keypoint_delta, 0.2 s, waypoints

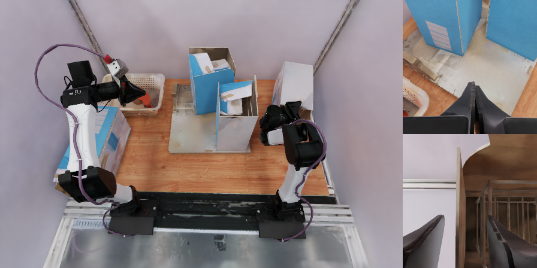R 422 767 590, 95 0 32, 1 100 -1, 39. L -227 580 521, 83 26 49, 51 1 -86, 0. Camera 952, -2 86 51, 100 2 0

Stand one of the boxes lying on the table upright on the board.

R500494506500495500500504502 L500500500
